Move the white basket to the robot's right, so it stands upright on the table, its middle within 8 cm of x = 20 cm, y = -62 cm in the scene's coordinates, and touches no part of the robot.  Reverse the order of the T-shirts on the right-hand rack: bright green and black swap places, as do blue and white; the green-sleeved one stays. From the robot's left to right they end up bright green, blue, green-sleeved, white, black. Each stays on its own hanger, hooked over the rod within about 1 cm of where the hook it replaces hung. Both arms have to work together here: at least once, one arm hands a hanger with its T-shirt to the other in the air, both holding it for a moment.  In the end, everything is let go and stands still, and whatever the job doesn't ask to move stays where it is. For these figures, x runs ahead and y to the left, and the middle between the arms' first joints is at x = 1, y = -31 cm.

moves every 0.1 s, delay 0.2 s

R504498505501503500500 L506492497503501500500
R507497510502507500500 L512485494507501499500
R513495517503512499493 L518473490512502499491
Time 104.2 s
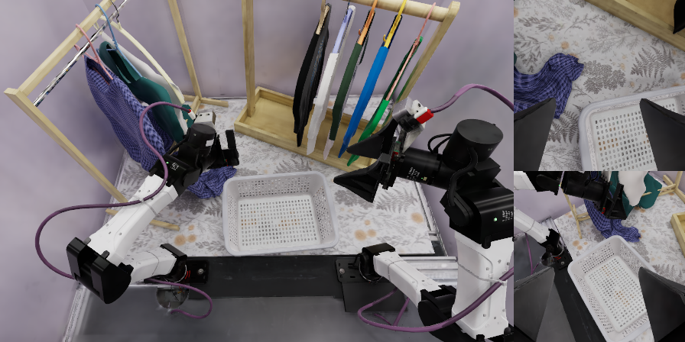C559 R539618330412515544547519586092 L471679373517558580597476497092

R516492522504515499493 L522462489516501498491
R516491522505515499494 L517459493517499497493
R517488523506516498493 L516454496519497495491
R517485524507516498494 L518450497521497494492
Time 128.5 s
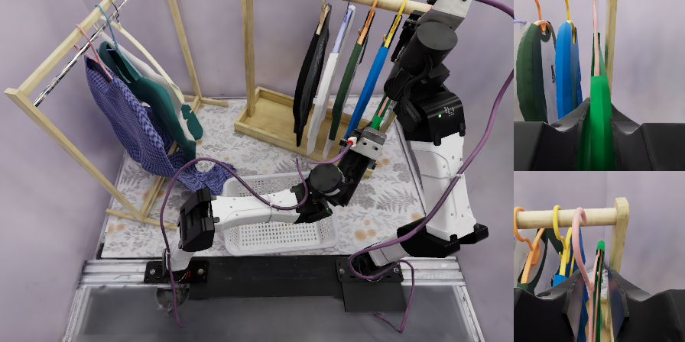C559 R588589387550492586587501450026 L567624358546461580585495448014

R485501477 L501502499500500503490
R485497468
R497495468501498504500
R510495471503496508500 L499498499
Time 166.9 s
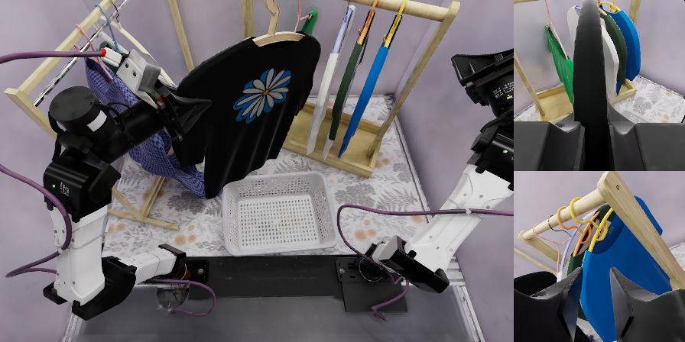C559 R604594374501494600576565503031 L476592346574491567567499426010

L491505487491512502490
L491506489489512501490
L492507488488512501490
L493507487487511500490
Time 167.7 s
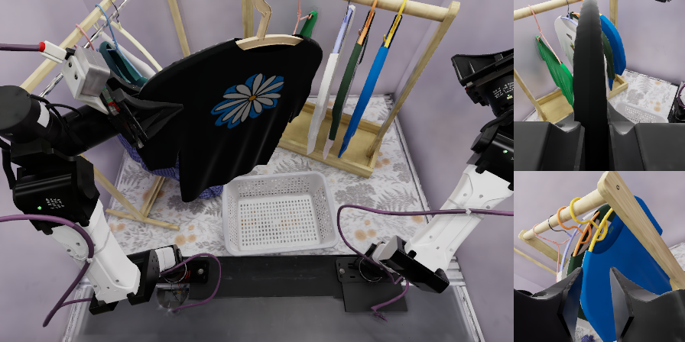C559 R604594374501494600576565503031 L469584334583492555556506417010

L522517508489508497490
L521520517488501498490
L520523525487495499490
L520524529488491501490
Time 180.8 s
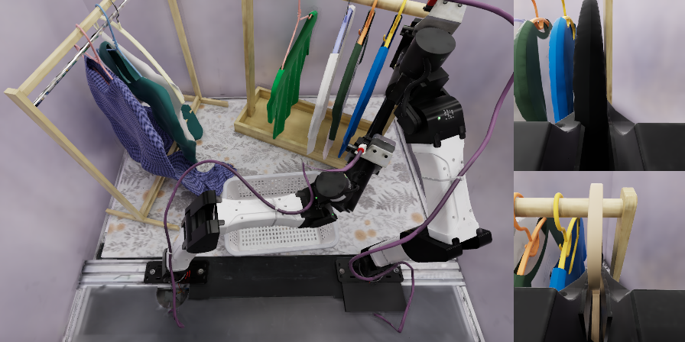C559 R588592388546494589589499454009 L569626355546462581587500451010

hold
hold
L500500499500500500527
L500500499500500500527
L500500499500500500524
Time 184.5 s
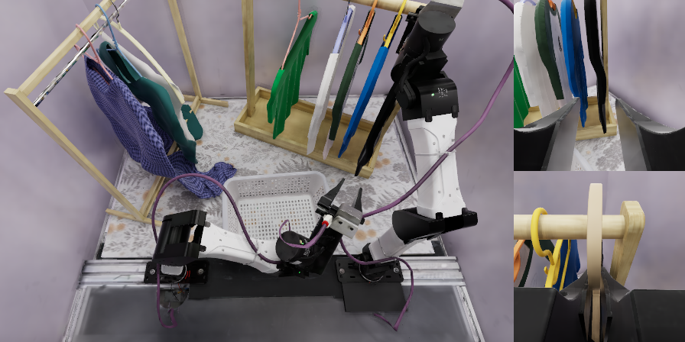C559 R597595402549494587587497451009 L552639327545461580587500451039

R500496502 L501502501
R500497502 L501502500
R499497502 L502502500
R499498501 L502502500
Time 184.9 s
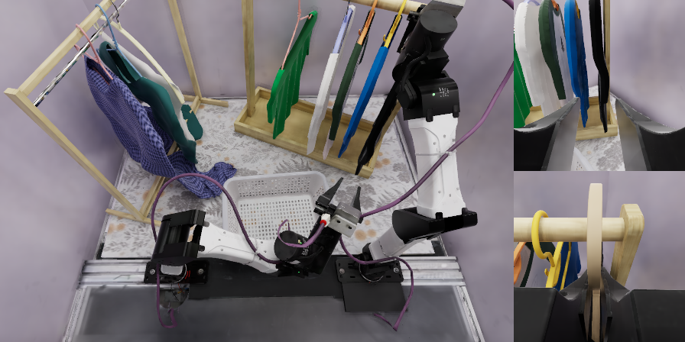C559 R597594402548494587587498452009 L551639327545461580587499451039

L502501500
hold
L501502500
L501501500
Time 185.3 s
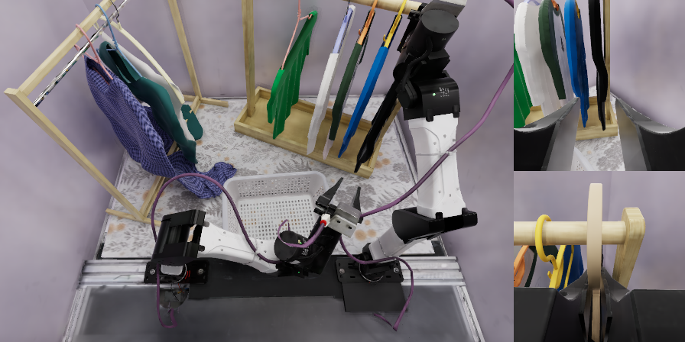C559 R597593403547492588588499452009 L551639327545461580587500451039

L501501500
L501501500
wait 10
R503502506
R505503511
R506504515
R505504517
R502502516
R502499512502498500492
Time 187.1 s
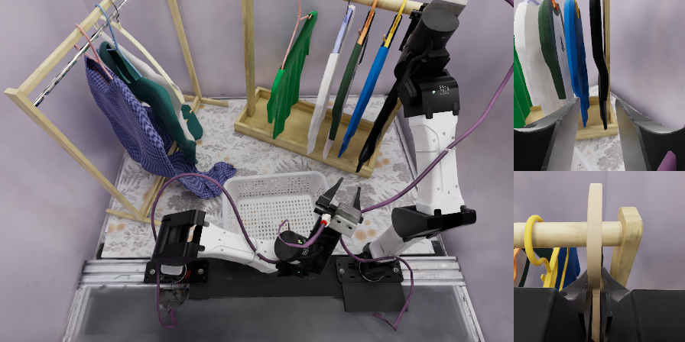C559 R599595405549494587587498451009 L551639327545461580587500451039

R501497509503498500492
R501498508503498500492
R501502509502498500492
R500507511
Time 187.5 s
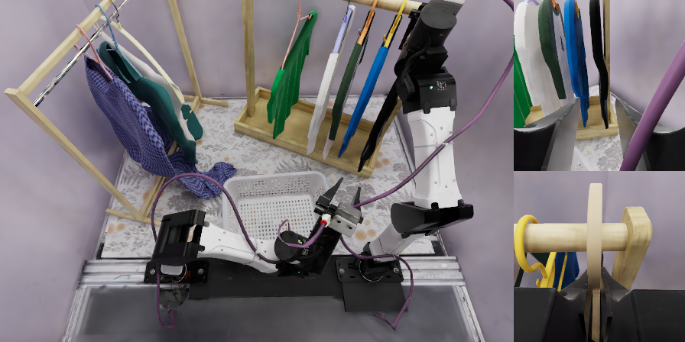C559 R601596408549494587587498451009 L551639327545461580587500451039

R500510511
R500509510
R500508510
R501507509
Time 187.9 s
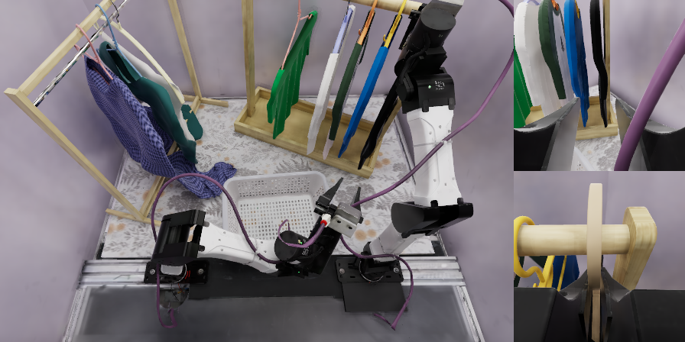C559 R602599411549494587587497451009 L551639327545461580587500451039

R501507507
R500506505503498500492
R500503503503499500492
R500501499503499500492
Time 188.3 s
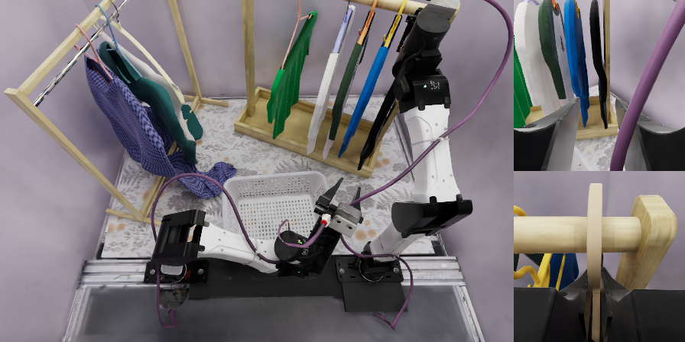C559 R603604414549495587587497451009 L551639327545461580587500451039

R500504499
R500507498
R500507498
R500507498
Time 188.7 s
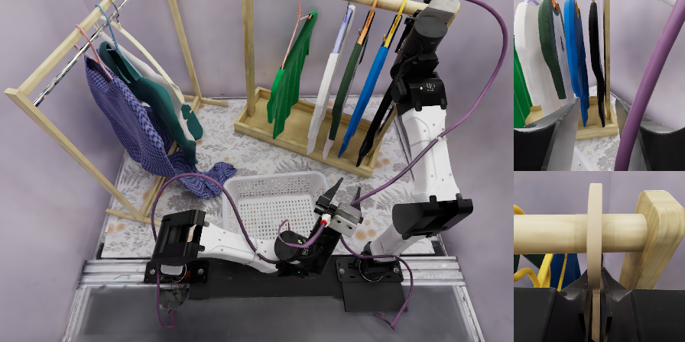C559 R603603415548491587587499451009 L551639327545461580587500451039

R500507498
R500507498
R500507498497499500492
R500507498497499500492
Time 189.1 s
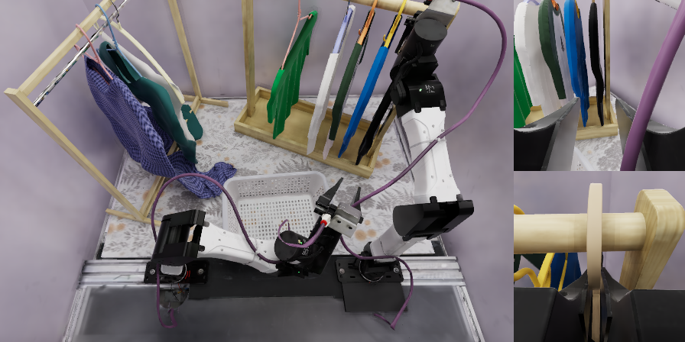C559 R603603415548491587587500451009 L551639327545461580587500451039

R500507498497499500492
R500507499
R500506500
R500506501
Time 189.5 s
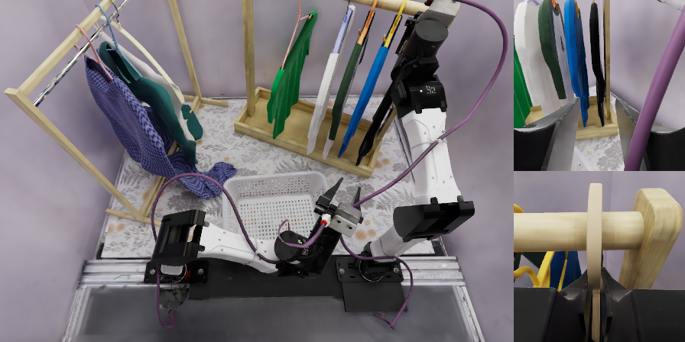C559 R603604414548491587588500452009 L551639327545461580587500451039

R500506501
R500506501
R500506501
R500506501
R500506501
R500505501
R500505501
R500505501
R500505501
R500505501
R500505501
R500505501
R500505501
R500505501
R500504501
R500503501499501500516
R500503501499501500516
R500503502499500500515
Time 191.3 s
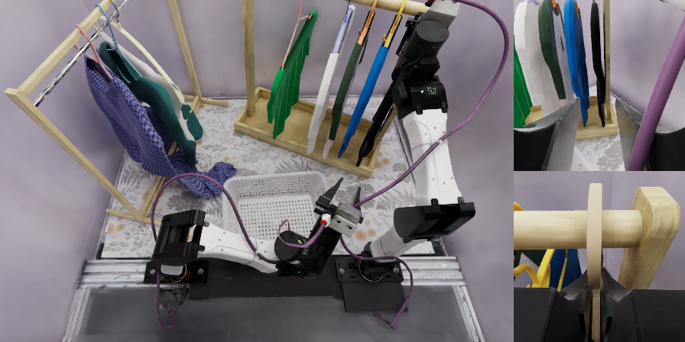C559 R603604414547491588588500452009 L551639327545461580587500451039

R499492502504500500500
R499486502507500500500
R499485501507500500500
R499485501507500500500
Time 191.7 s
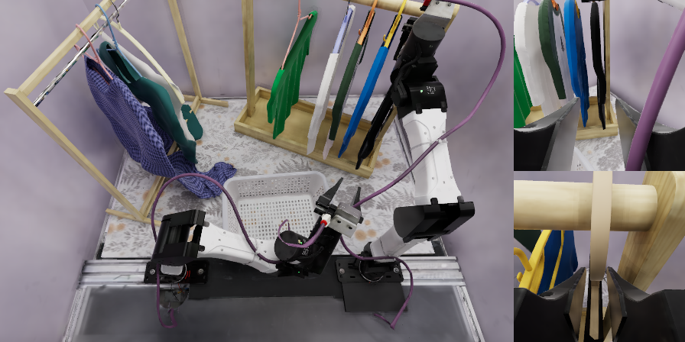C559 R603609414547498588588495453024 L551639327545461580587500451039

R500486501507500500500
R500489501505500500500
R496492492504500500500
R491495484
